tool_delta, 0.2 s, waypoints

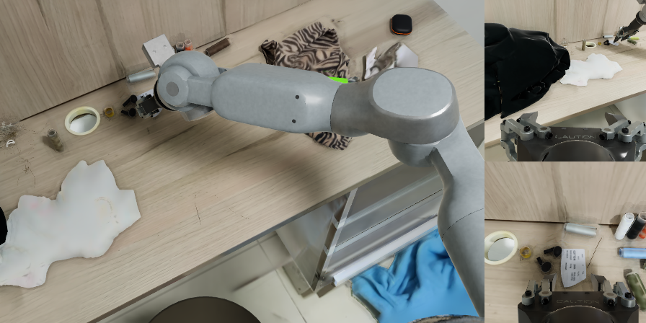R -177 949 685, -31 84 45, 84 3 54, 54. L -398 773 23, -6 59 81, 100 -2 9, 101. Camera 977, 0 87 50, 100 0 0

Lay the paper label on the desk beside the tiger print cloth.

R502501506500500500499
